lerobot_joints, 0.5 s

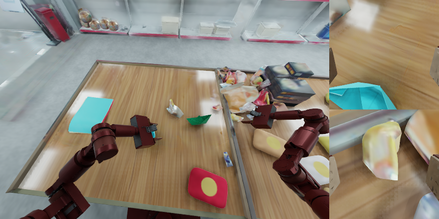R joints 152 -72 -41 -57 13 96 -107, 612 -555 87, 39 35 -85, 83 -54 16, 66. L joints 38 96 -41 -101 -27 82 16, 485 32 180, 26 -61 -75, -95 -29 -9, 70. Base. Head 0 58. Camera 272 2 744, 53 -2 -85, -2 -100 1
{"right_j1.pos": 152.2, "right_j2.pos": -71.5, "right_j3.pos": -40.7, "right_j4.pos": -56.9, "right_j5.pos": 12.8, "right_j6.pos": 96.3, "right_j7.pos": -106.9, "right_grip.pos": 89, "left_j1.pos": 38.0, "left_j2.pos": 95.8, "left_j3.pos": -41.4, "left_j4.pos": -100.5, "left_j5.pos": -27.3, "left_j6.pos": 82.0, "left_j7.pos": 15.8, "left_grip.pos": 95, "forward.pos": 0.0, "left.pos": 0.0, "turn_left.pos": 0.0, "pan.pos": 0.0, "tilt.pos": 58.0}

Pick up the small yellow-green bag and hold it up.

{"right_j1.pos": 151.3, "right_j2.pos": -70.4, "right_j3.pos": -42.8, "right_j4.pos": -52.9, "right_j5.pos": 15.3, "right_j6.pos": 92.4, "right_j7.pos": -106.8, "right_grip.pos": 89, "left_j1.pos": 38.0, "left_j2.pos": 95.8, "left_j3.pos": -41.4, "left_j4.pos": -100.6, "left_j5.pos": -27.3, "left_j6.pos": 82.0, "left_j7.pos": 15.8, "left_grip.pos": 93, "forward.pos": 0.0, "left.pos": 0.0, "turn_left.pos": 0.0, "pan.pos": 0.0, "tilt.pos": 58.0}
